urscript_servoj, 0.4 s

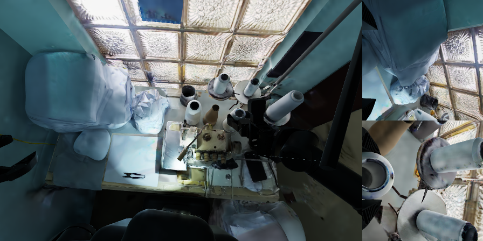R joints 79 -104 -72 -126 -114 29 -39, 486 -241 133, 65 17 -74, 26 -97 0, 63. L joints 53 51 114 -138 80 82 -43, 265 433 349, 73 -34 -59, -41 -91 2, 94. Camera 194 -18 865, 32 2 -95, 8 -100 0
servoj([1.3787, -1.8108, -1.2612, -2.1999, -1.9860, 0.5088, -0.6790]) # right
rq_move(86) # right
servoj([0.9316, 0.8867, 1.9858, -2.4012, 1.3928, 1.4239, -0.7582]) # left
rq_move(0) # left

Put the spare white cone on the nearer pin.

servoj([1.3424, -1.7843, -1.2815, -2.2027, -1.9853, 0.5724, -0.6368]) # right
rq_move(195) # right
